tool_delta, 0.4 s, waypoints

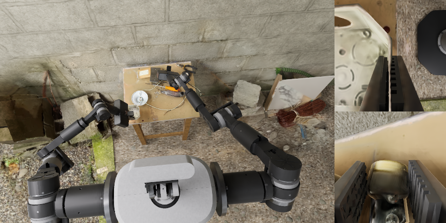R -28 1324 829, -19 65 74, 96 27 1, 28. L -228 1277 473, 46 88 5, 10 1 -99, 2. Camera 1351, -1 93 37, 100 1 0

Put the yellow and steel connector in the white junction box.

R502500500499501499482 L483504537500500500498
